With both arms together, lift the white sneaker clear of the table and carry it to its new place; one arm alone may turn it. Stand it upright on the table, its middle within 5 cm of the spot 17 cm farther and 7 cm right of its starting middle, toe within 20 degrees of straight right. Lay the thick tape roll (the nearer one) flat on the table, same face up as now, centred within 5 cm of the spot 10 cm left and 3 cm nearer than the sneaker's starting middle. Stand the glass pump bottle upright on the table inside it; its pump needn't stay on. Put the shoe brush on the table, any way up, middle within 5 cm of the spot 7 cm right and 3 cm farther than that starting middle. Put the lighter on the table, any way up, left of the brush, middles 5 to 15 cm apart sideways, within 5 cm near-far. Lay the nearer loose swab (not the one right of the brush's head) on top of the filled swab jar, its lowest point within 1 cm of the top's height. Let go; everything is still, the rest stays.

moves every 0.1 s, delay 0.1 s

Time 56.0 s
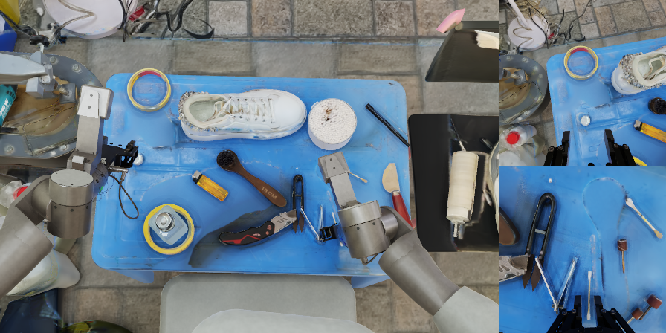C576 R549819295496599514597500524015e601728230 L445777329510582556598500482044e390703232

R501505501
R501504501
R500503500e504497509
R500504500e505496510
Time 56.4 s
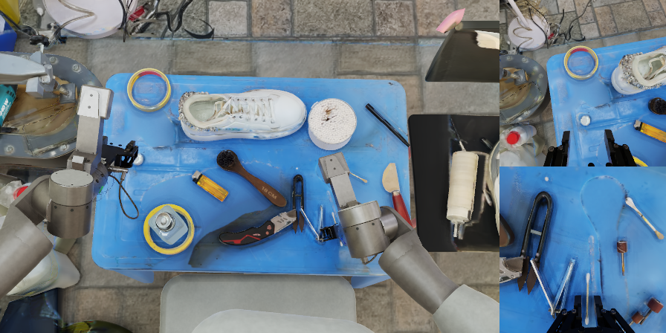C576 R549821295496599514597501524015e601728231 L445777329510582556598500482044e390703232

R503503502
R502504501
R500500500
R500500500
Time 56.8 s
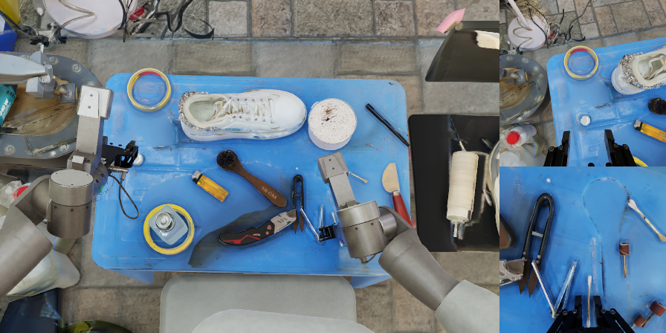C576 R549822296496599514597500524014e603727233 L445777329510582556598500482044e390703232

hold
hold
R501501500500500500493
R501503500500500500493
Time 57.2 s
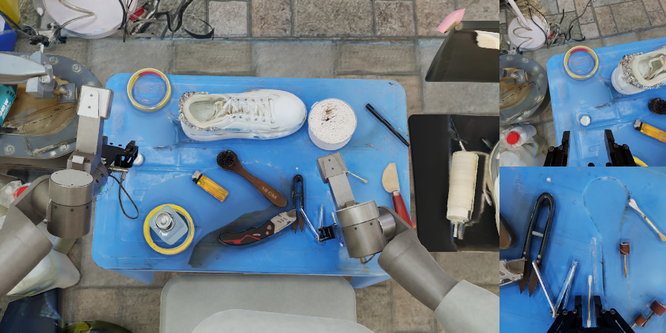C576 R549822296496599514597500524012e602727233 L445777329510582556598500482044e390703232

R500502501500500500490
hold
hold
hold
